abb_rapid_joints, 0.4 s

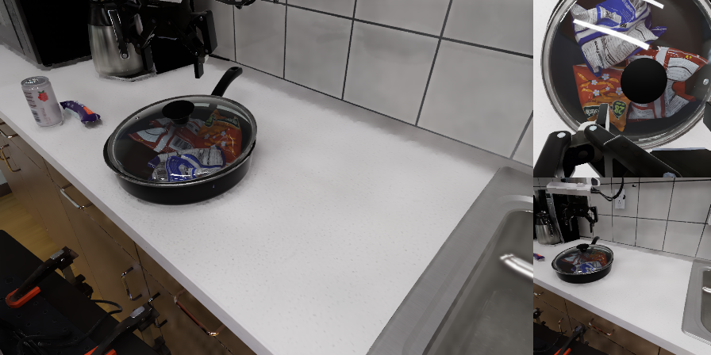R joints 5 -12 -1 -139 4 130 -21, 471 40 188, 4 6 -100, -35 94 4, 86. Camera 57 -428 427, 66 45 -60, 56 -83 1
MoveAbsJ [4.6,-11.8,-1.1,-138.8,4.1,129.6,-21.4], vmax, fine, tool0;
g_MoveTo 86.5;

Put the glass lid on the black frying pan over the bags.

MoveAbsJ [4.6,-11.8,-1.1,-138.5,3.4,129.3,-20.6], vmax, fine, tool0;
g_MoveTo 87.1;
